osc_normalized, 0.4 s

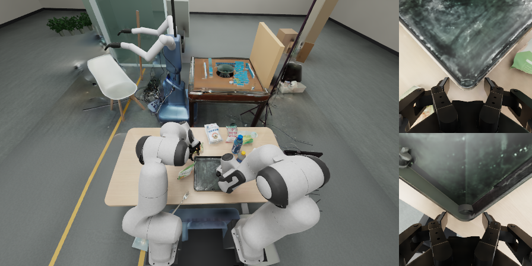R 255 -188 45, -22 -21 -95, 71 -71 0, 60. L 514 65 38, -29 -29 -91, -70 71 0, 60. Camera -108 70 1106, 63 -3 -78, -2 -100 3

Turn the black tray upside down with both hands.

[0.273, -0.179, 0.214, 0.018, -0.013, 0.206, -0.41, 0.042, -0.029, 0.212, -0.010, 0.029, 0.199, -0.41]
